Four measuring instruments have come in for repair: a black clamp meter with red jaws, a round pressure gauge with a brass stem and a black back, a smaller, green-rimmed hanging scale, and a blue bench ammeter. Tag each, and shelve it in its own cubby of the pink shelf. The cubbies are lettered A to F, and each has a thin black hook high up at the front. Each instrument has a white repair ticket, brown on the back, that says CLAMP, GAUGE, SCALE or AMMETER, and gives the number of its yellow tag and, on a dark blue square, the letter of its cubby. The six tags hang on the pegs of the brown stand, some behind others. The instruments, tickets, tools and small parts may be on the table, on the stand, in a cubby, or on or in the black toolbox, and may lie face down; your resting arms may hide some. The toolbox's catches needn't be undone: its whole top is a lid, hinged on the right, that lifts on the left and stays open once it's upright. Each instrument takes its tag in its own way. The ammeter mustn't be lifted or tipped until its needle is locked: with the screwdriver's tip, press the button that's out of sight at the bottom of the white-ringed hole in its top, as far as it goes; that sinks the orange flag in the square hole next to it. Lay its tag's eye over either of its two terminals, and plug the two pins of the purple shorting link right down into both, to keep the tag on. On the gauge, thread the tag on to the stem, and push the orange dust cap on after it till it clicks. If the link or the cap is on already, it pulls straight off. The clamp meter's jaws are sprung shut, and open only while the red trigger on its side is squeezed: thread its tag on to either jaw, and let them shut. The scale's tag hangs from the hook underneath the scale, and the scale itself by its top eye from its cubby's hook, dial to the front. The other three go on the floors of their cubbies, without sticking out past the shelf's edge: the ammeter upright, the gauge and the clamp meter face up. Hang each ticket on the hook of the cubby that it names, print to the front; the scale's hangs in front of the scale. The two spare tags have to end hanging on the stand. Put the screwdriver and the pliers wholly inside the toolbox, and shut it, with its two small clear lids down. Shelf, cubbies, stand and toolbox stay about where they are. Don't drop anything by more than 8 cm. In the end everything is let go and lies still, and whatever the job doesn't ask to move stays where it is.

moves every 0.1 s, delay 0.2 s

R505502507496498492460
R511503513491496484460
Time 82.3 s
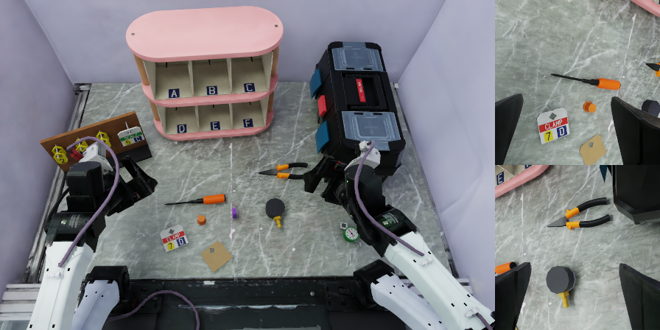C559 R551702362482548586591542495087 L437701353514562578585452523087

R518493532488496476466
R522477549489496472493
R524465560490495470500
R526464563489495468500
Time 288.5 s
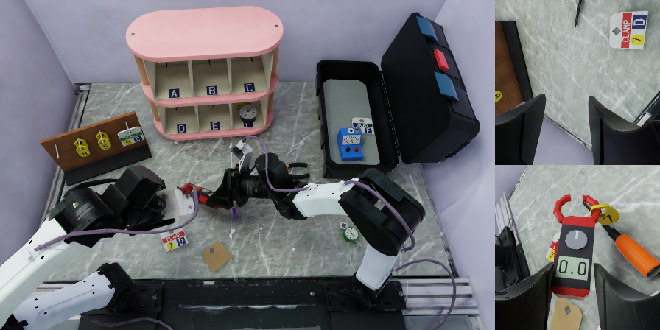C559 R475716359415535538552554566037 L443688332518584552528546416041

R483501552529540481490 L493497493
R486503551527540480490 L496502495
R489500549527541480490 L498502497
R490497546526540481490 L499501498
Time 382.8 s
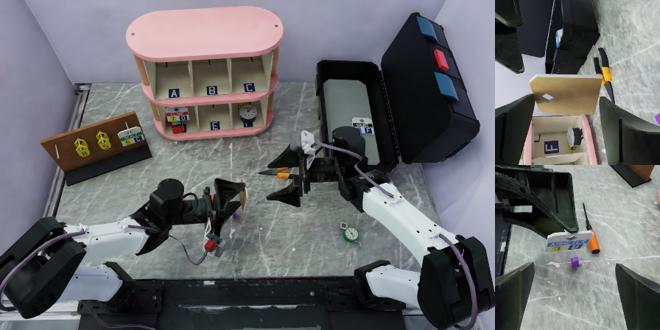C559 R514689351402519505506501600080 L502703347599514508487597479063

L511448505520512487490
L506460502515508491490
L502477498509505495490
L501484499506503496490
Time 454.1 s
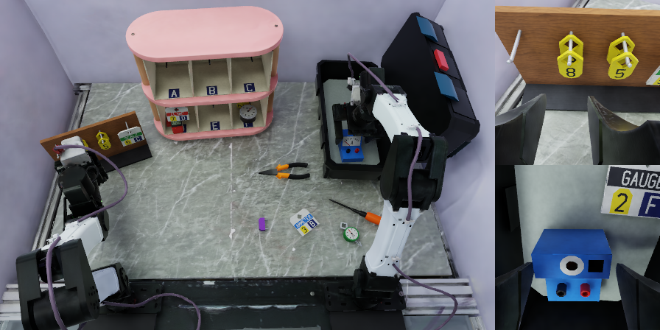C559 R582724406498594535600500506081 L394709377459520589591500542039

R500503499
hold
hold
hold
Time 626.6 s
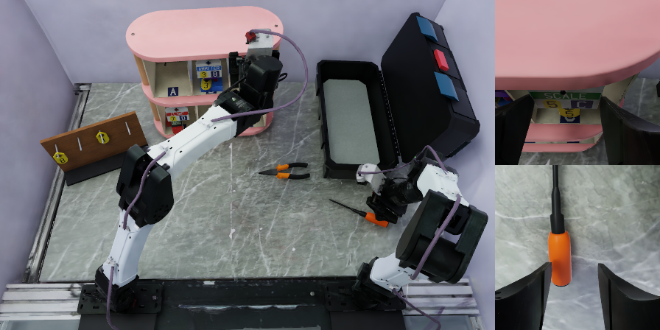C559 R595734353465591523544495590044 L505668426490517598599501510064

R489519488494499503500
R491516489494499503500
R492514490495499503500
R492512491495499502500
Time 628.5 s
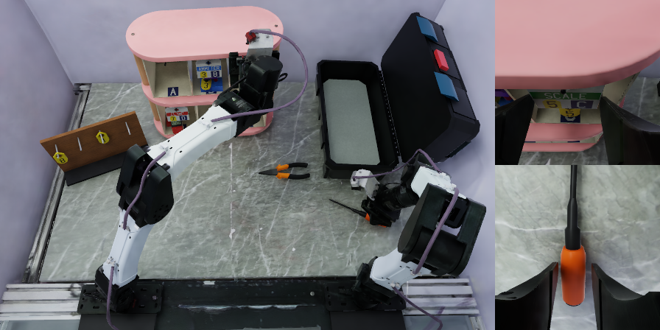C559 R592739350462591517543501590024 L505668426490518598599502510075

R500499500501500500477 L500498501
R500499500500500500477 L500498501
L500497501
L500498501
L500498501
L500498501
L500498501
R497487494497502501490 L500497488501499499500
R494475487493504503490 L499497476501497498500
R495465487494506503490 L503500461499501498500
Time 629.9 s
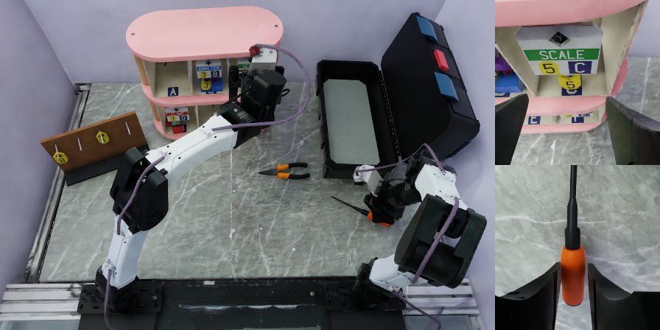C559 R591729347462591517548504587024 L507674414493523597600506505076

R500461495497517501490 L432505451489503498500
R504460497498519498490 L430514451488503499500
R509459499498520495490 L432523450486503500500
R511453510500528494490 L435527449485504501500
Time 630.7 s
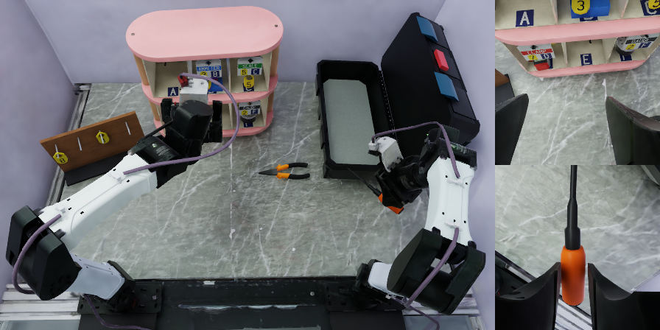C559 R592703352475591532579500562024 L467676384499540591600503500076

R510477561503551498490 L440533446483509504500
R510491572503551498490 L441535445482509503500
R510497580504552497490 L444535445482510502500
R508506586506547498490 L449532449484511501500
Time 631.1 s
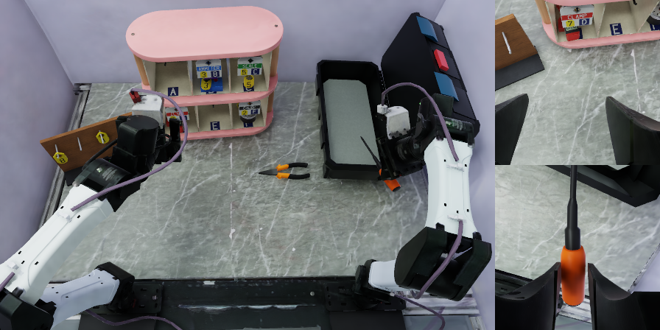C559 R590695365489592537596501526024 L445679371501549587600502498076

R506512589507543499490 L454530453487512500500
R506520588508531498490 L463527462490508499500
R506525586508522496490 L472524470493505498500
R508524568509514495490 L492521481494507498500
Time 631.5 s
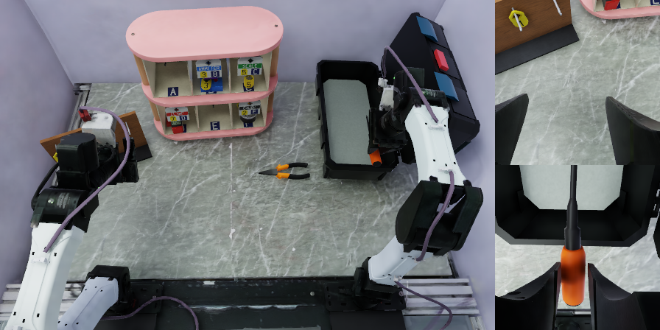C559 R587703389501594535599503488024 L421682357497555584600502502076

R510521550509510494490 L504518490494508498500
R512516536509508494490 L510516495495508498500
R512515533509507493490 L509515496495506499500
R511523527507505494490 L507514496496504499500
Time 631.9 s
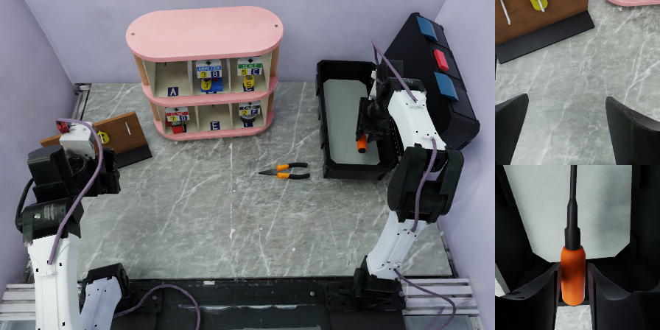C559 R587711400503593536598504481024 L418683354499556583600501500076

R511529520505504494490 L506514496496503499500
R510531511503503494490 L505513497496503499500
R510529508502503494490 L503507498497502499500
R511524511503503494490 L502503499
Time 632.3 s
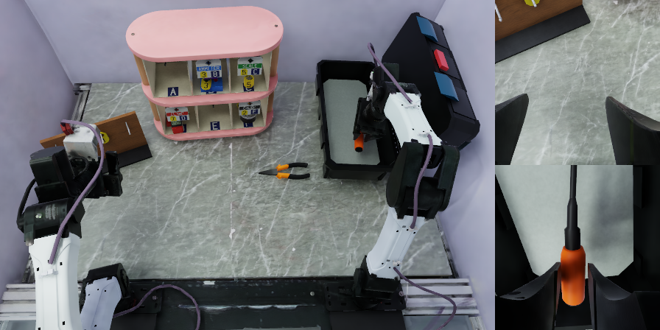C559 R587719402504593537598504479024 L420686353502558581600500497076

R511520513504503494490
R510518512503503494490
R511517509502503494490
R510513509502503494490
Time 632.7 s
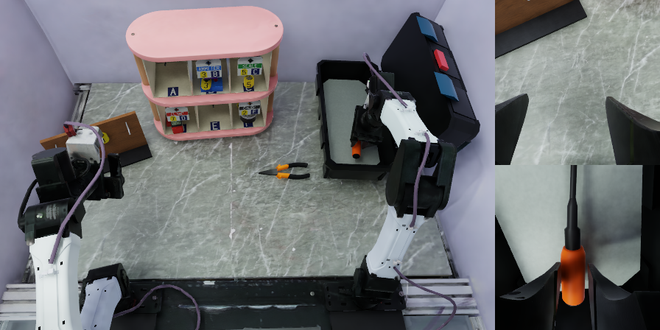C559 R587724402504593536598504479024 L420687353503559581600500496076

R510510509503503494490
R510507509503503494490
R510506510503502494490
R511504510503502494490
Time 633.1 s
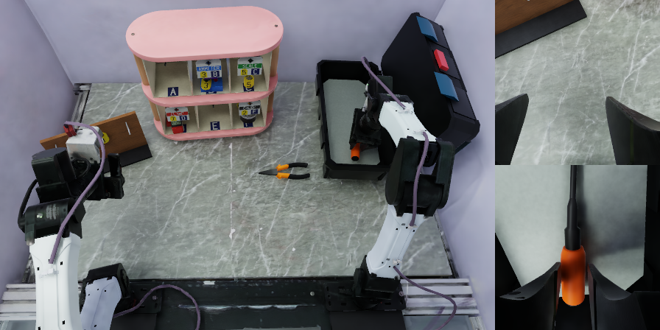C559 R587726402504594535598504479024 L420687353503559581600500496076

R511504510503502494490
R509504509503502495490
R507503506502501496490
R505502503501501497490
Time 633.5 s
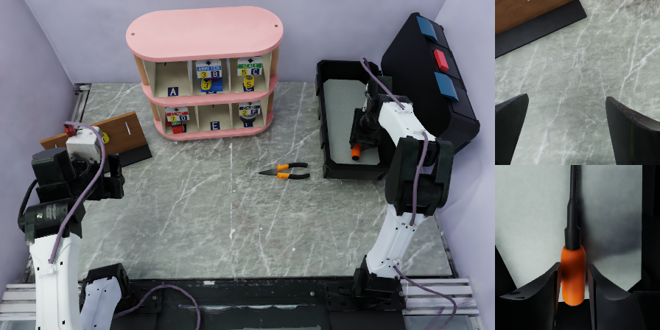C559 R588726403507593537597501478024 L420687353503559581600500496076

R502501500
hold
R499501498
R499501498
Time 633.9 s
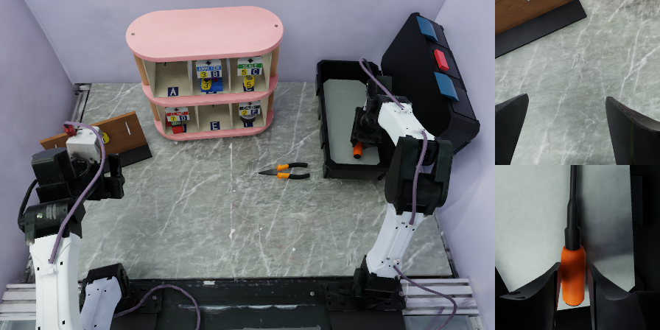C559 R590727405510592538597499476024 L420687353503559581600500496076

R499501498
R499501498
R499501498
R499501498
R499501498
R499501498
R499501498
R499501498
R499501498
R499501498
R499501498
R499501498
R499501498499500501514
R499501498499500501513
R499501498499500501513
hold
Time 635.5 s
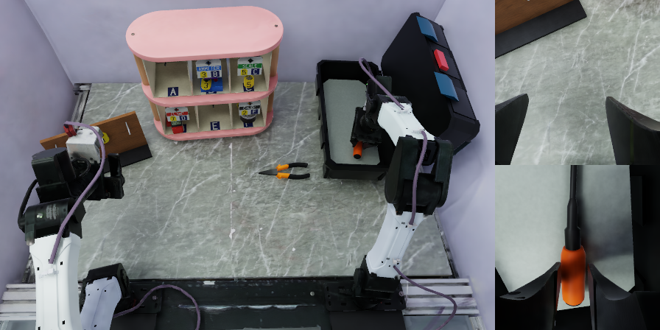C559 R590727404510592538597499476035 L420687353503559581600500496076

R500498502
R500498503
R500498503
R500487496498500500500
R499476490496500500500
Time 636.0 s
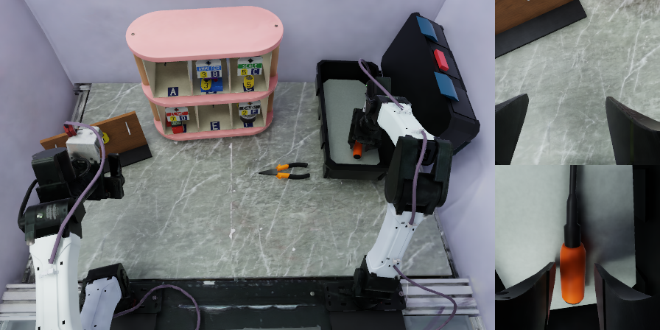C559 R589728403510593536597499477036 L420687353503559581600500496076

R499461491496499500500
R500448497
R494440500502493502500
R489437498502488504500
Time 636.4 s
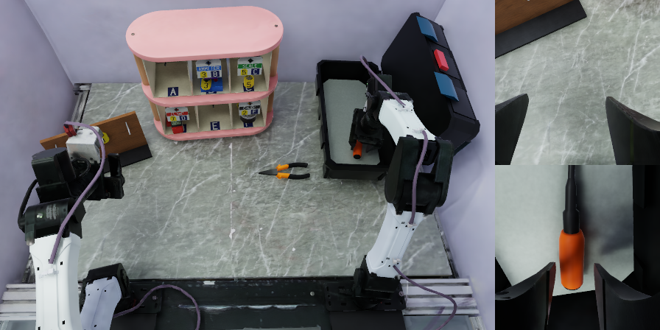C559 R589720402509594532597498477036 L420687353503559581600500496076

R478434496506477505530
R470430496510468505530
R463437493512461505521
R459443492514456505500
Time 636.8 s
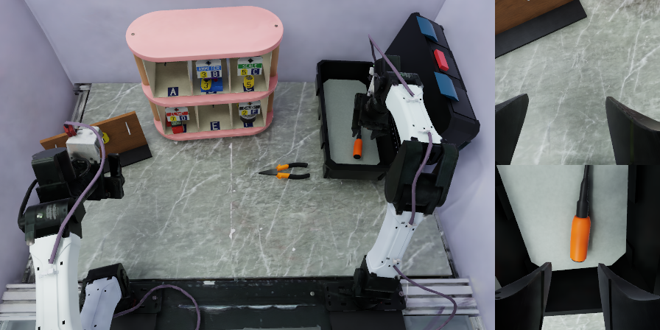C559 R585708402501594534599503490065 L420687353503559581600500496076

R458455490514454506500
R458464489513453506500
R457473489513453506500
R457479488513452506500
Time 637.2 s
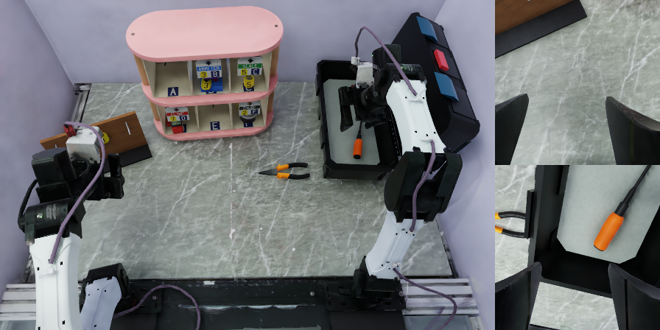C559 R574698400480590538595508529066 L420687353503559581600500496076

R456486487514452507500
R456493485514452507500
R460501484513455507500
R463506486513457506500
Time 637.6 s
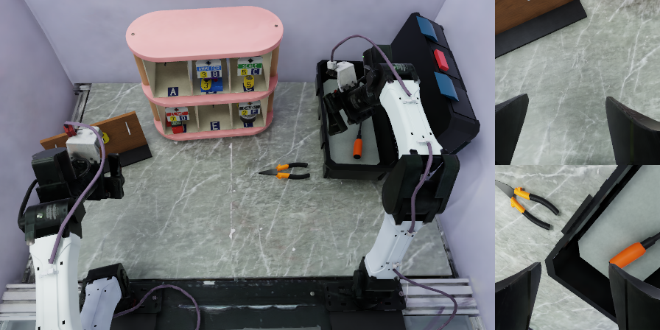C559 R562697397460586531574510567066 L420687353503559581600500496076

R467509489513461506500
R468511492513463506500
R469517495512465506500
R470522497512466506500
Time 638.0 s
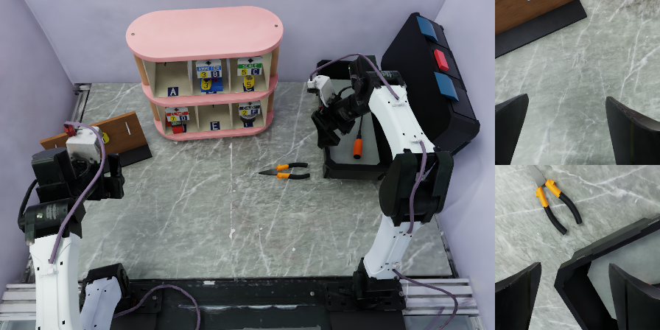C559 R552703392446583517541507591066 L420687353503559581600500496076

R472528501511469505500
R474530504511473505500
R475528506510478505500
R475527506509483506500
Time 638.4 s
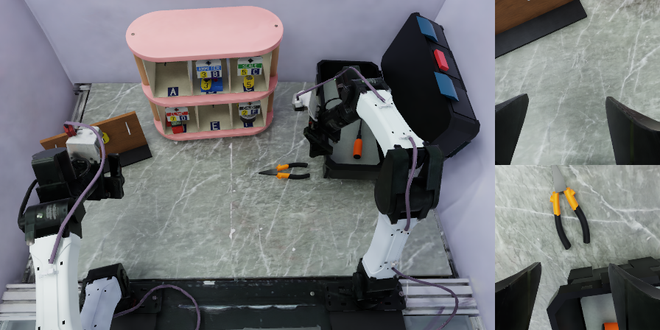C559 R546712390442581507517504598066 L420687353503559581600500496076

R476528503507487506500
R477530501505489506500
R480530495502491505500
R482529491500492504500
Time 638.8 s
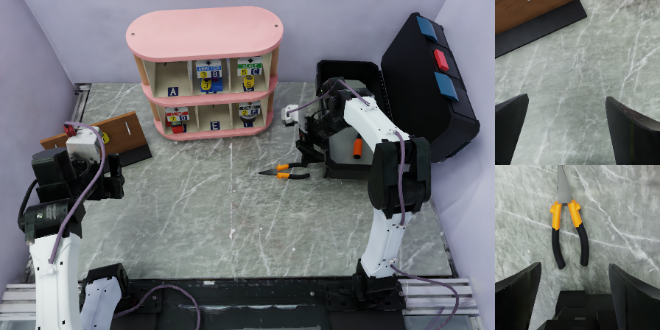C559 R540722390440580502504501600066 L420687353503559581600500496076

R486519492500494504500
R490508497501496504500
R493499502502497505500
R494496503503498505500
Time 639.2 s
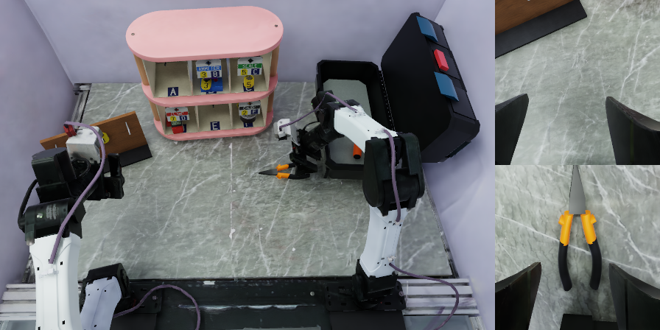C559 R537730387440580497499503600066 L420687353503559581600500496076

R494497502502498504500
R495497502502498504500
R496497500501498504500
R497498500
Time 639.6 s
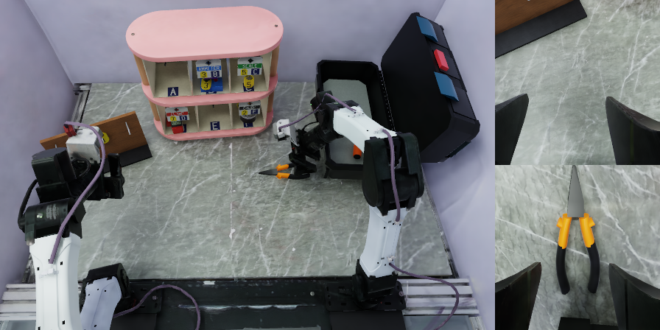C559 R536729387438579497497501600066 L420687353503559581600500496076

hold
hold
hold
hold
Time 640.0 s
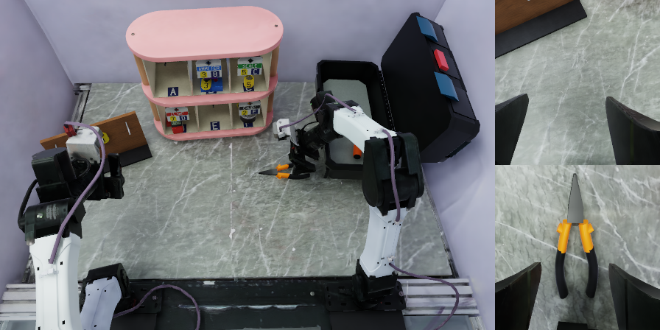C559 R535729387437577497496501600066 L420687353503559581600500496076

hold
R498504500
R495508501501499499500
R492512502501498499500
R491514502501497499500
R489515502501497499500
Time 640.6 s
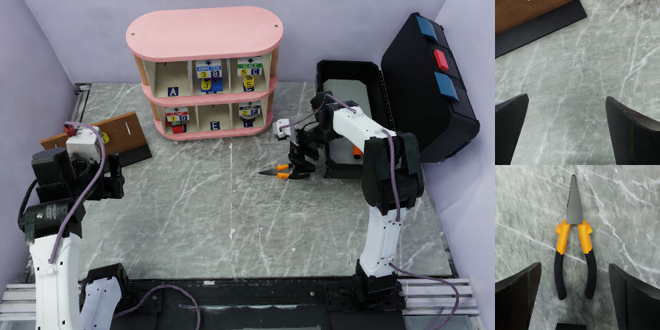C559 R535730388436577497496500600066 L420687353503559581600500496076

R489514502501497499500
R490512502
R491512501
R492510501
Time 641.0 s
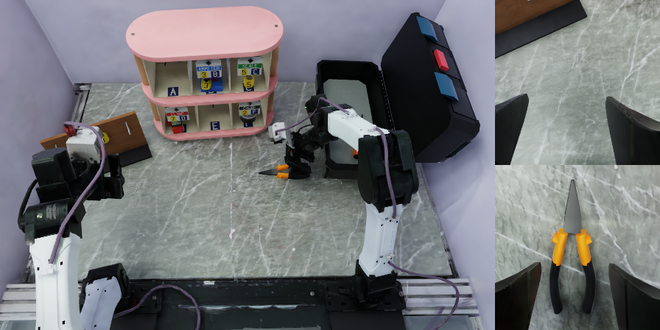C559 R532734388436577496493500600066 L420687353503559581600500496076

R494509499
R495509498
R496510496498500499500
R496509496
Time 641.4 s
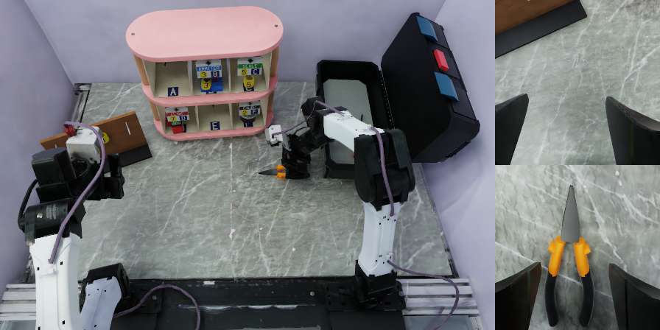C559 R530737388436577495491499600066 L420687353503559581600500496076

R496506497
R497503498
R497501498
R497501498
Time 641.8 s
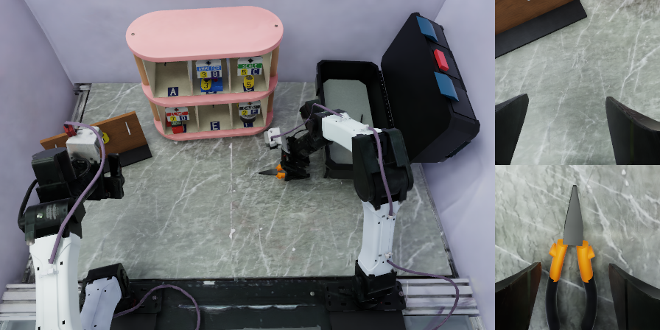C559 R530738388436577494491500600066 L420687353503559581600500496076

R497501498
R498501498
R499501499
hold
hold
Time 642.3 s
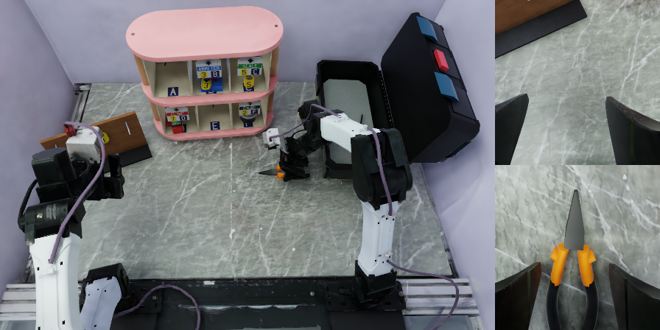C559 R529738387436577494491500600066 L420687353503559581600500496076

hold
hold
hold
R501501500500500499460
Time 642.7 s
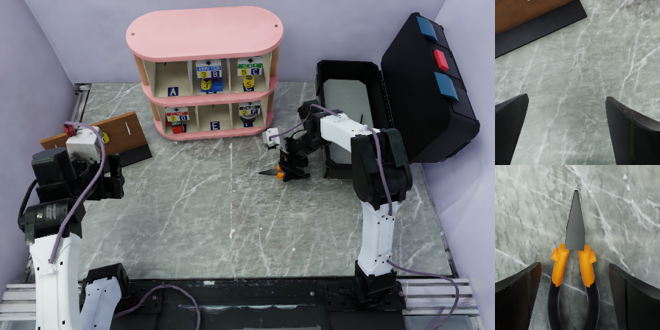C559 R529738387436577494492501600066 L420687353503559581600500496076

R501501500500500499460
R501500500501500499460
R502501501501500499460
R502501500501500499460
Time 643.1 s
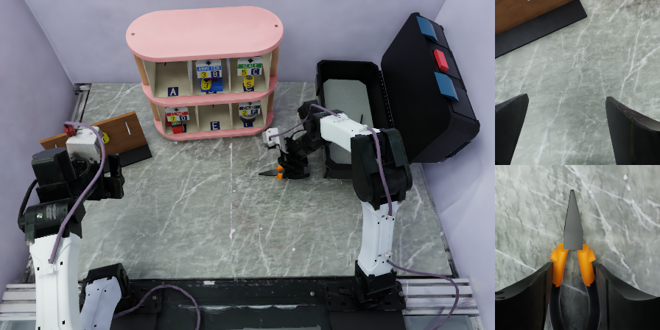C559 R529739387436577494492501600041 L420687353503559581600500496076

R502501500501500499460
R503489499499502498490
R505478497496505496490
R504457502498512495490
R503438508501519494490
